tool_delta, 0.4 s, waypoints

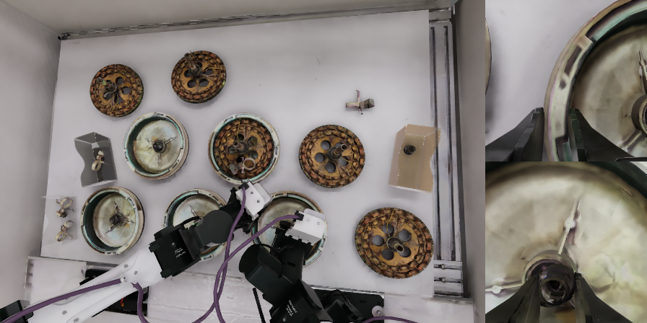R -9 662 -108, 13 77 62, 95 9 -31, 23. L -72 638 -40, 68 59 44, 63 -16 -76, 16. Camera 698, -19 98 9, 98 19 0

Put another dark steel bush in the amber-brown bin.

R537494465500501505478 L500500500500500500484
